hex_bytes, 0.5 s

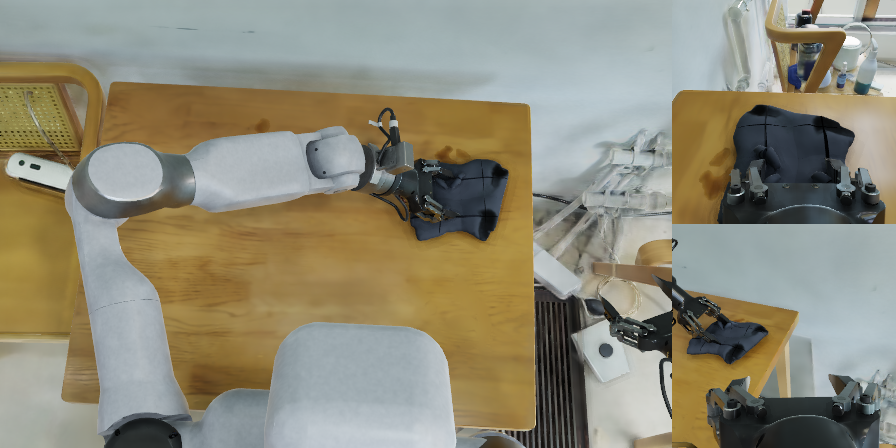R 441 1232 295, -28 58 77, 94 1 33, 88. L 214 1390 493, 74 67 2, 3 0 -100, 62. Camera 1414, 0 95 31, 100 0 0

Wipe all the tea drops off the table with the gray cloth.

8008008008008008000007DF6AB7E38027FF8025A6
